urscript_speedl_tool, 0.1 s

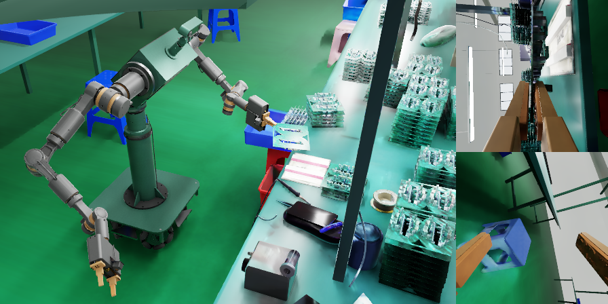R -366 1090 908, 27 22 -94, -26 -92 -29, 72. L 201 988 1716, 66 11 -74, -8 99 8, 3. Base. Camera 1099, 0 55 83, 100 0 0

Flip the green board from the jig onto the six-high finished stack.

speedl(in_tool([0.000, 0.000, 0.000, 0.00, 0.00, 0.00]), a=5) # right
rq_move(0) # right
speedl(in_tool([-0.011, -0.016, -0.003, 0.01, -0.01, -0.10]), a=5) # left
rq_move(255) # left
set_base([0.000, 0.000, 0.00])
